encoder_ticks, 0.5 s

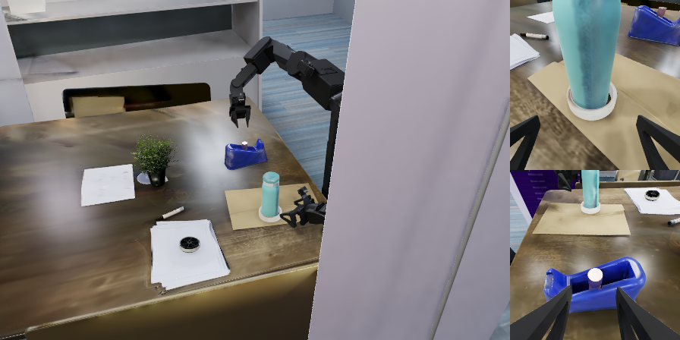R joints -34 82 65 -103 -38 48 -20, 269 -282 172, 15 88 -44, 99 -16 0, 45. L joints -21 -34 20 97 26 -69 -7, 267 275 83, 51 -79 -34, -84 -54 -1, 99. Camera 879 1541 1228, -29 -77 -56, -94 35 0
1663,2986,2787,877,1618,2597,1823,45,1811,1659,2270,3147,2348,1267,1964,99

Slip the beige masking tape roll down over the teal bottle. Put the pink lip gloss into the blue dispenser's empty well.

done
